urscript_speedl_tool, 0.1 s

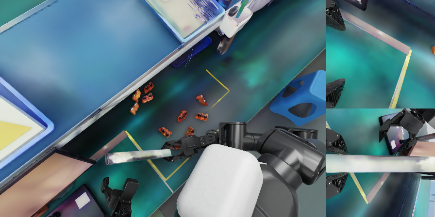R 4 883 36, -84 50 -20, -19 7 98, 38. L -220 915 -83, -27 82 50, 86 44 -26, 92. Camera 1007, 0 96 29, 100 0 0

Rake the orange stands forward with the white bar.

speedl(in_tool([-0.005, -0.040, -0.006, -0.13, 0.09, 0.91]), a=5) # right
rq_move(255) # right
speedl(in_tool([0.000, 0.000, 0.000, 0.00, 0.00, 0.00]), a=5) # left
rq_move(1) # left
